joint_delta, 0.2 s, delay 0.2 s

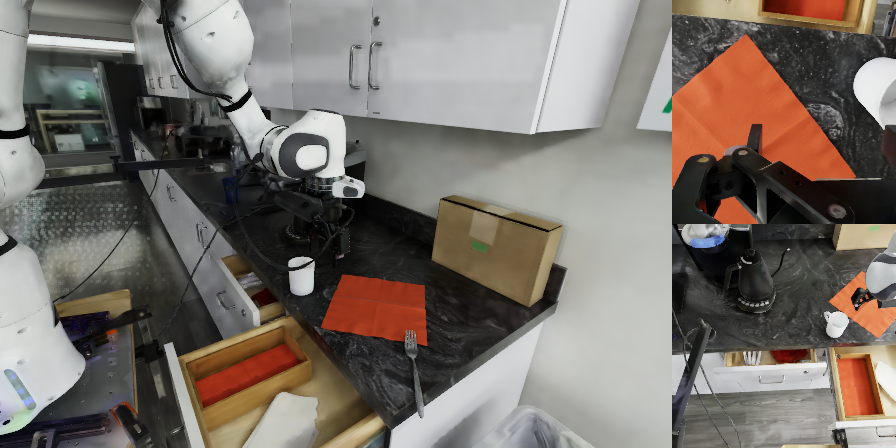R joints -19 20 21 -127 -10 146 2, 557 23 135, 2 2 -100, -13 99 1, 88. Camera 194 -592 511, 50 78 -37, 85 -53 2

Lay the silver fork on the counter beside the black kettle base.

R431508507495512524342500
